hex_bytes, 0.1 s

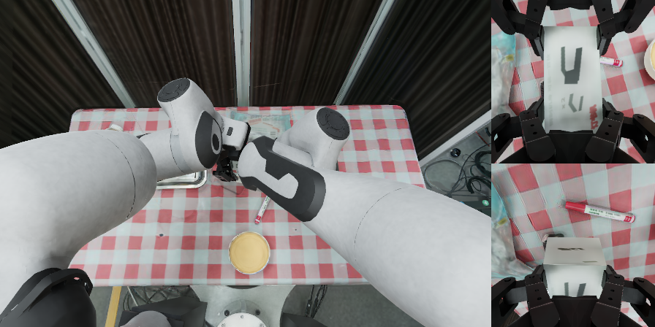R 40 744 286, -33 94 9, -23 1 -97, 57. L -32 746 303, 33 94 -9, -26 -1 -97, 62. Camera 884, -1 92 38, 100 1 0

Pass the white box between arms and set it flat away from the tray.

7F880C802800800800CE27FB7FC7EA80080080000A
